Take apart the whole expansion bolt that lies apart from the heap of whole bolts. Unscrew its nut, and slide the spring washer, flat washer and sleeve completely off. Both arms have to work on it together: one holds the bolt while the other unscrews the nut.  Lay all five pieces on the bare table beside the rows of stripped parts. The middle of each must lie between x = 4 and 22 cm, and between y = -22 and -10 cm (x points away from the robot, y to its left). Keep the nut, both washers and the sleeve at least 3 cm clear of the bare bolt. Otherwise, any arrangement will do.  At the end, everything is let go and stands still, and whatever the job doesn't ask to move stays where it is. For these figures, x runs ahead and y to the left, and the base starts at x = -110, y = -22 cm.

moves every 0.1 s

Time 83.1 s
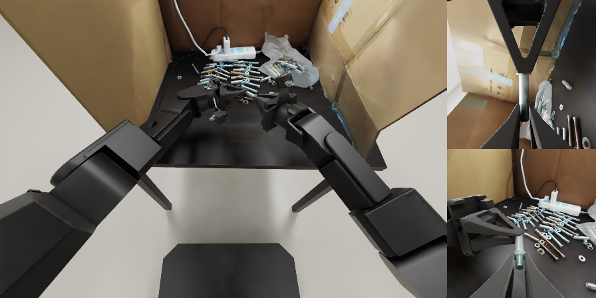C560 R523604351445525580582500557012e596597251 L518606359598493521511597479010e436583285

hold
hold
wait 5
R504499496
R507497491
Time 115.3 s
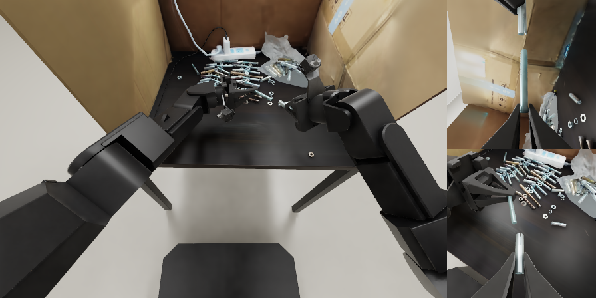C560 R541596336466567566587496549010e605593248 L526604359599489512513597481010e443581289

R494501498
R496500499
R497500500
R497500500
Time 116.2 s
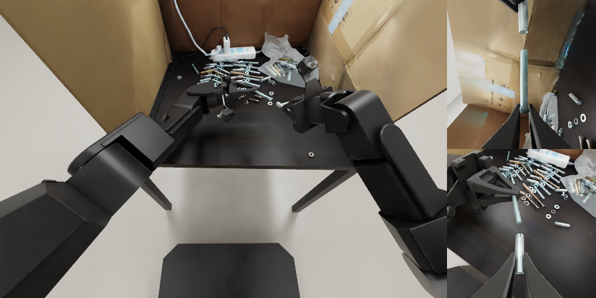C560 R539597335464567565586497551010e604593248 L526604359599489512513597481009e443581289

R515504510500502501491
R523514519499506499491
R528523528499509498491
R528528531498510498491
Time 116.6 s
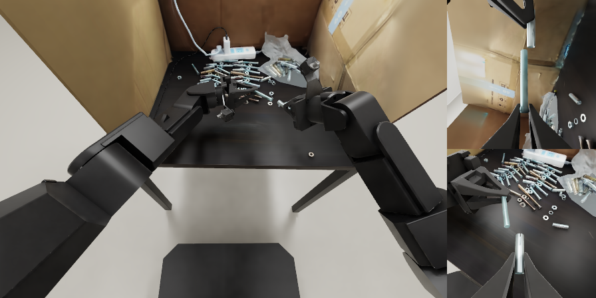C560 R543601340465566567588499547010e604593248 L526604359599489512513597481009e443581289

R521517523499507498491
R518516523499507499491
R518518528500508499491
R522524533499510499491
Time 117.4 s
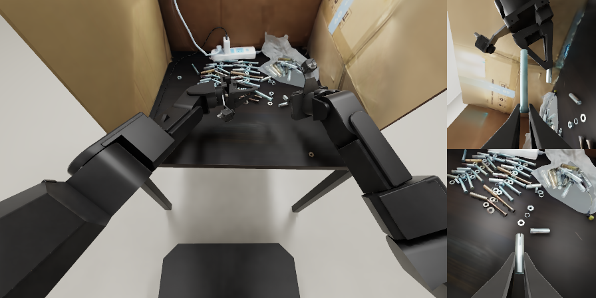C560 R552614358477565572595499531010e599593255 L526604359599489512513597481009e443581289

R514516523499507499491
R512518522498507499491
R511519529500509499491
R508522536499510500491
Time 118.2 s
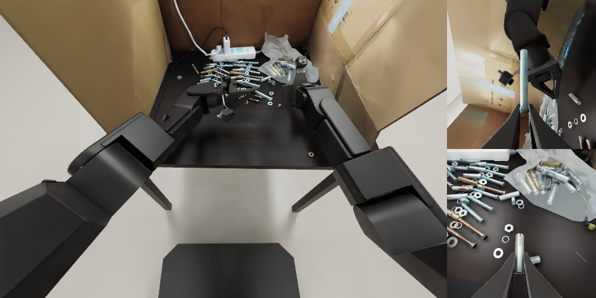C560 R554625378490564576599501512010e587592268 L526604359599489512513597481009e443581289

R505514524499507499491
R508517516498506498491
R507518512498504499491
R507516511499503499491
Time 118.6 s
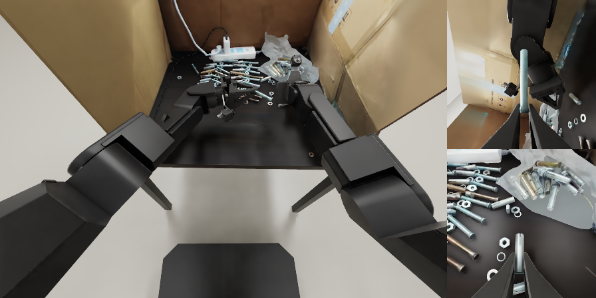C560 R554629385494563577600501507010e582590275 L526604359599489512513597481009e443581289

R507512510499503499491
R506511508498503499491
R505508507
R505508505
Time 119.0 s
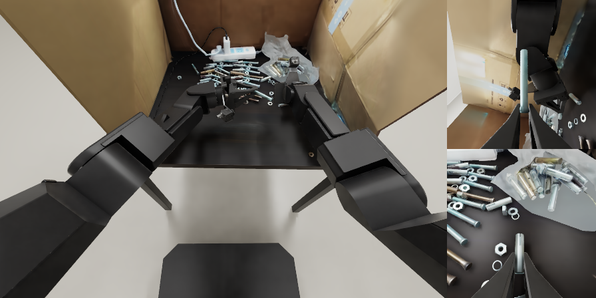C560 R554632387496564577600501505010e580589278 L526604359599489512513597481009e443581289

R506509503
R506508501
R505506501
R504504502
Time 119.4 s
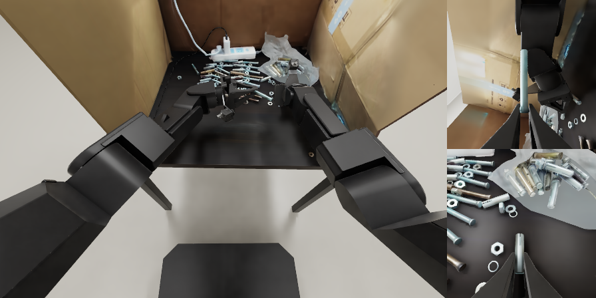C560 R555635387496564577600501504010e579589278 L526604359599489512513597481009e443581289

R504504502500501499523
R504502502500501499523
R504501502500501499519
R505501502
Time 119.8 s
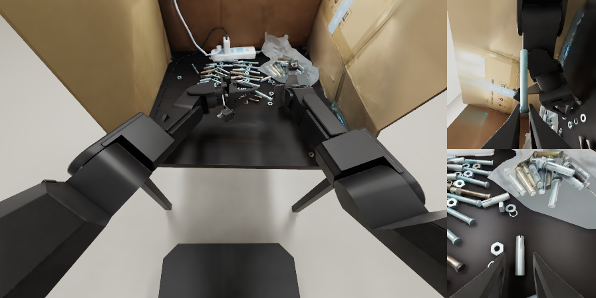C560 R554635387496564577600501504031e579589278 L526604359599489512513597481009e443581289

R505501501
R505501501
R504500501
R503500501
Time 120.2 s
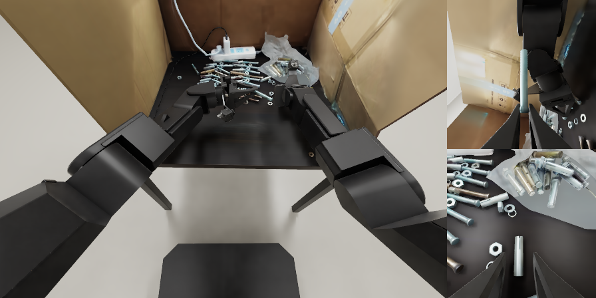C560 R555635388497564577600500504031e579588278 L526604359599489512513597481009e443581289

R502500501
R502500500
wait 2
R501490496 L501502501494496503491
R502480491 L501504501487492506491
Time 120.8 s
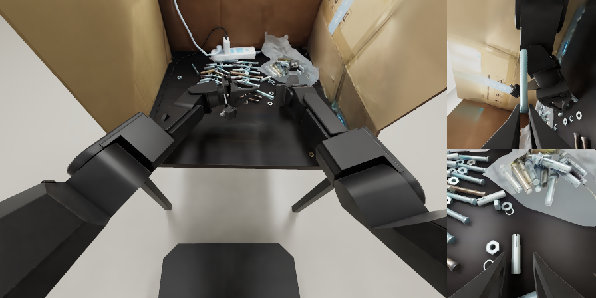C560 R555634387498566576600500503031e580589277 L527605360598494518511596474009e442581289

R502475481503497501500 L499500496488493505491
R508482469503496500500 L498502495489493505491
R510493470 L500500496493495503491
R507494470502497500500 L502497496494497503491
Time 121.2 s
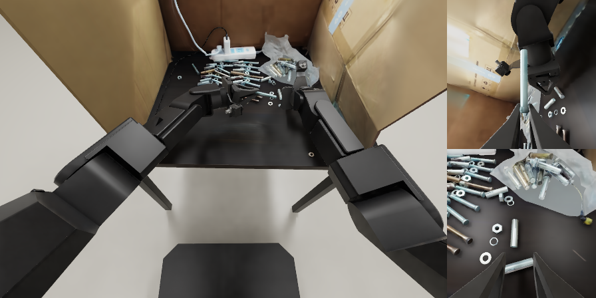C560 R557629378495564576600500506031e586593267 L527607359596505527507591459009e437583285

R505490468503496501500 L500501499491494504491
R509490465503496501500 L497500500492494504491
R508495461501496500500 L497501498491494504491
R504492461501496500500 L497500500491493504491
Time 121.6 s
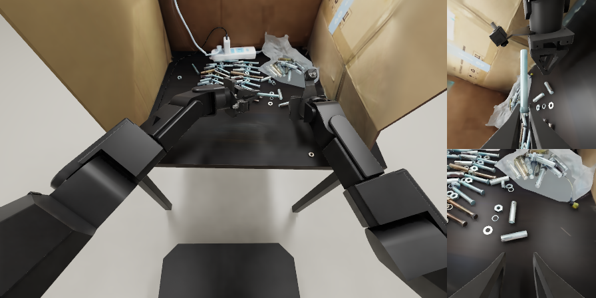C560 R561626365492563577599499511031e593596256 L528608359593516534504585447010e436584284

R502489464502497501500 L498499500492494503491
R501489463502498501500 L498501500491494504491
R501490461 L498502500490493504491
R499490462501497501500 L500500499492494503491
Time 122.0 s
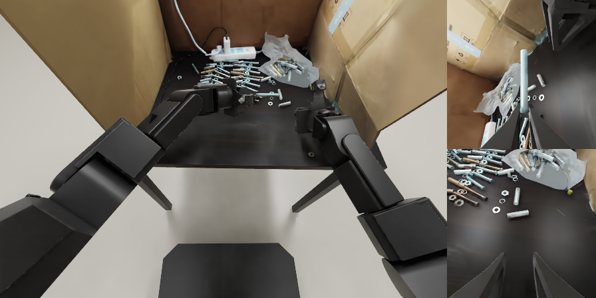C560 R561623351490562578599499513031e598598243 L527610360588528539504576436010e436585283

R499489462 L502501499492494503491
R500487462e506503464 L504501499490494503491
R498488463e504503465 L507499498491495502491
R497489462 L509499498491495502491
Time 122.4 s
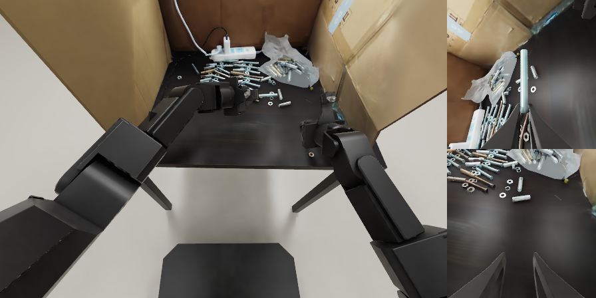C560 R561620338489562578599500514031e600599231 L526612360581540542505567426010e438586283

R495488462 L507501498490494503491
R498488462 L507501498491494503491
R499492477 L507502498489493503491
R499494490 L508504498486491504491
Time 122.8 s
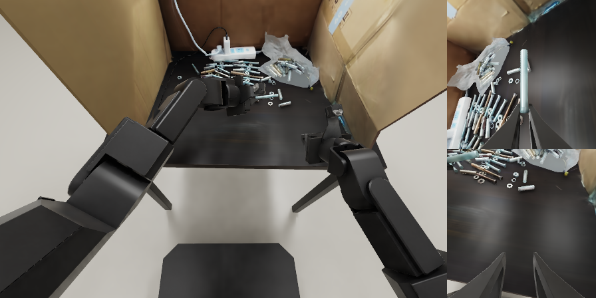C560 R560618327488562578599501514031e602599222 L527614360573553543509554417010e443587282

R501497497 L509506499486491505491
R501497498 L509508498485491505491
R501498498 L507511499484490505491
R501498498 L507510501485490505491
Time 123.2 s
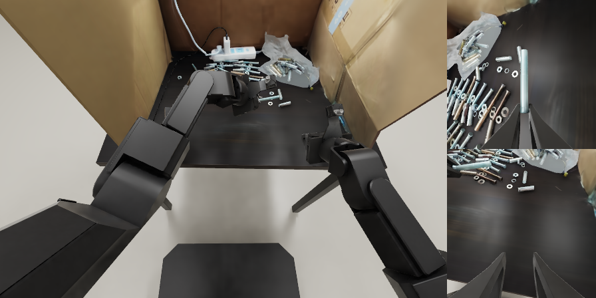C560 R560617327488562578599500515031e602599222 L528618359561569539517537409010e452589282

R500498498 L508510499484491505491
L508509500484491505491e519493509
L508507502485491505491e517489512
R500502499 L504510503486492508491
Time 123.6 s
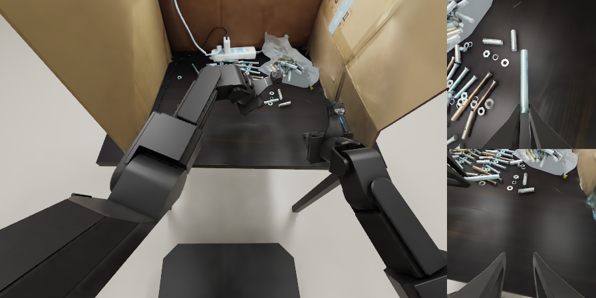C560 R560616327488561578599500515031e602598222 L529622359549582530527518406010e460587285

R500502499 L510513498484491506491
R500502499 L511514498484491506491
R500502499 L508517499489494503491e510486513
L505518500494497501491e501488512
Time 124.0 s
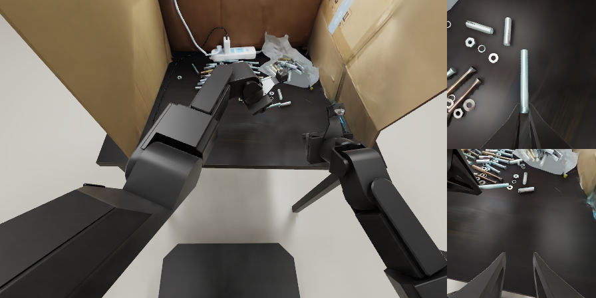C560 R560617327488561578599500515031e602598222 L534627358543588520537503407010e466583288

L498522499497500504491
L494520500497499504491
L495515502498499504491
L498510503
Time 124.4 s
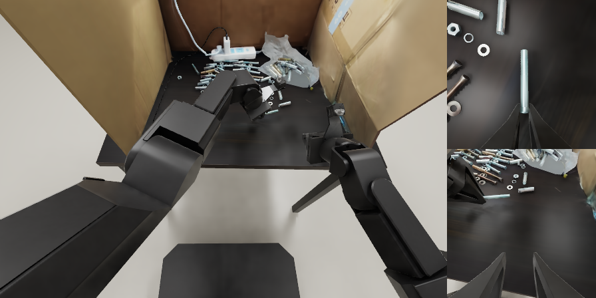C560 R560617327488561578599500515031e602598222 L533634358540590517538500408010e467580290

L498508502499499502491
L499506501
L501506501e497492508
L502505501e497491509
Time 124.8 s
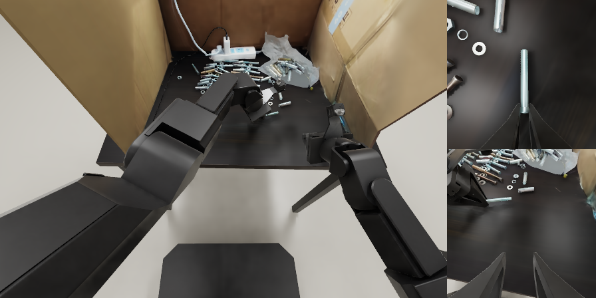C560 R560617327488561578599500515031e602598222 L535636357541590516539498408010e467579291

L496506502501502503491
L490507504
L491505504
L494501504
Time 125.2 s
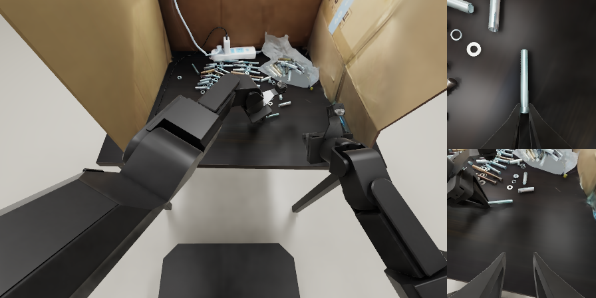C560 R560617327488561578599500515031e602598222 L534637357540590515539498408010e467577293

L494500504
L494500504
L495500504
L495501503
L497501502
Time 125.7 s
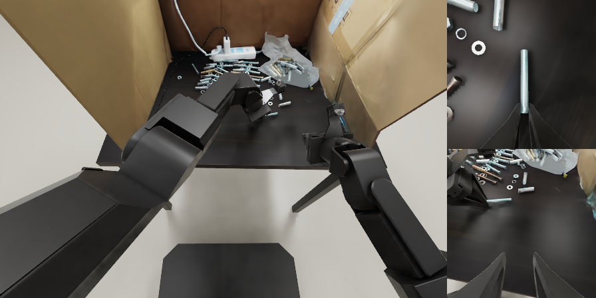C560 R560617327488561578599500515031e602598222 L533637358539591516539499408010e466577293

L498502500
hold
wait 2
L500500500500500500515
L500500500500500500515
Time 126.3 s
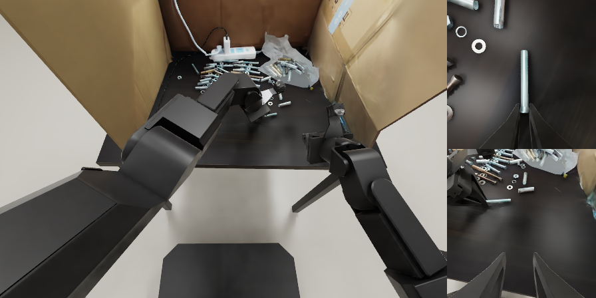C560 R560617327488561578599500515031e602598222 L533637358539591516539499408016e466577293

L500500500500500500513
hold
hold
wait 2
L500494500
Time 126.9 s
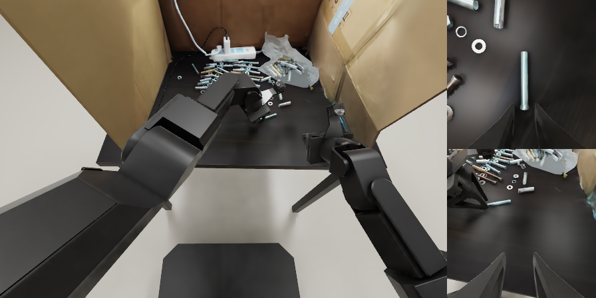C560 R560617327488561578599500515031e602598222 L533637358538591516539500408023e466577293

L500487500
L500478500
L501473499
L488477494501499496500
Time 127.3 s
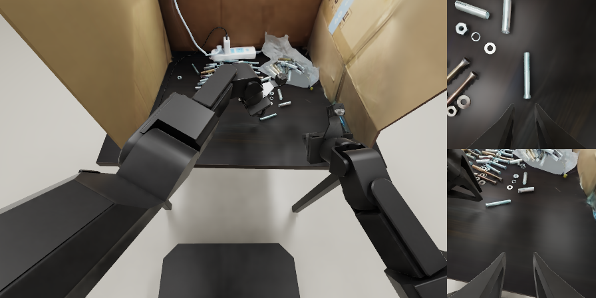C560 R560617327488561578599500515031e602598222 L531629358537592516538501408023e463579292

L476482491501499496500
L473489492501499497500e469515488
L473488493501499496500e468510490
L470488491503501500500
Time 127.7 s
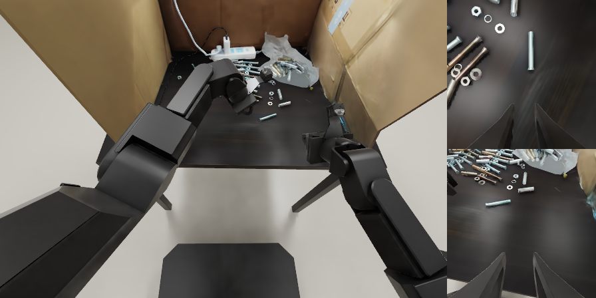C560 R560617327488561578599500515031e602598222 L519624356539591517539501408023e453584287

L473489488502500497500
L482495490500500497500
L483493494
L486491495500500497500
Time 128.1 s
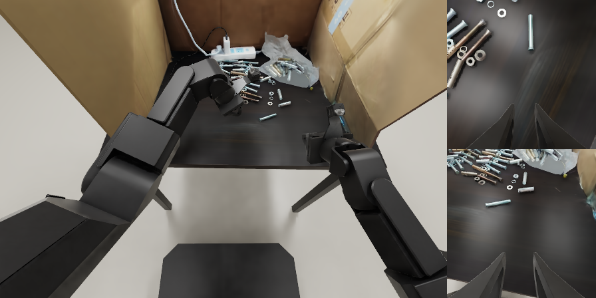C560 R560617327488561578599500515031e602598222 L511621353540590518538501408023e446587283

L485493494501499497500e481503493
L485498494e481502494
L487500494
L496499493
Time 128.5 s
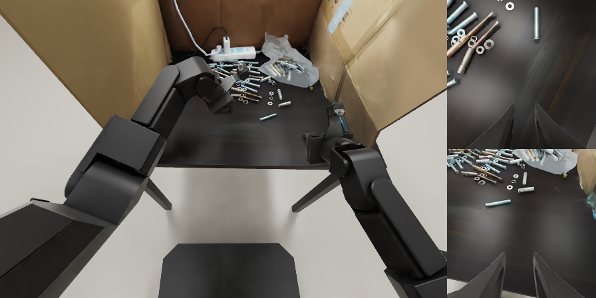C560 R560617327488561578599500515031e602598222 L505619353541589520540502408023e440587282

L498500492499501498500
L494500493
L492501494e487499497
L494499495e486498498
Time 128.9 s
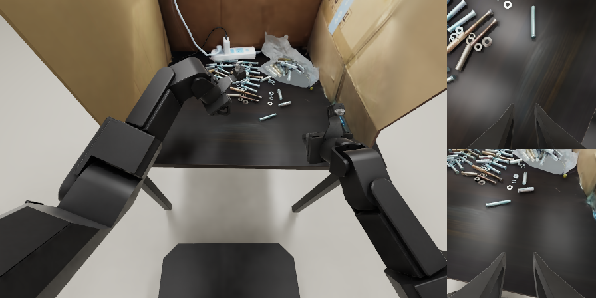C560 R560617327488561578599500515031e602598222 L503619351542589519540500408023e437587281

L495500496
L502498497
L505499497
L505499498
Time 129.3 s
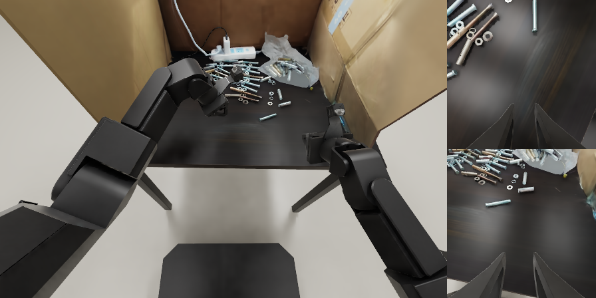C560 R560617327488561578599500515031e602598222 L501619350541589519540501408023e435587281

L505499498
L504499498
L503500498
L503500499
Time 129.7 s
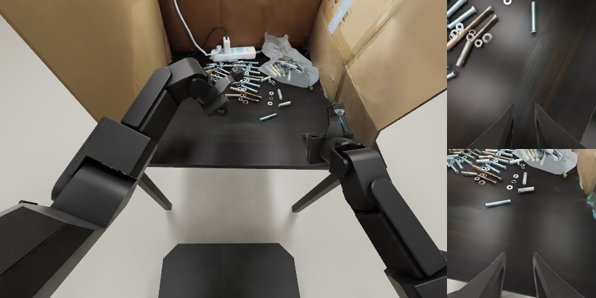C560 R560617327488561578599500515031e602598222 L502618350542589519539501408023e435587281

L502500499
hold
hold
hold
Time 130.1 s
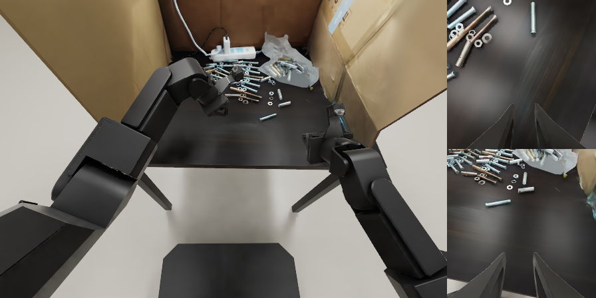C560 R560617327488561578599500515031e602598222 L502618350542589519539501408023e435587281

hold
hold
hold
hold
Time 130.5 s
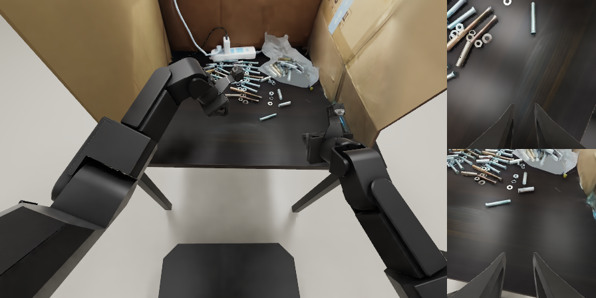C560 R560617327488561578599500515031e602598222 L502618350542589519539501408023e435587281

hold
hold
hold
hold
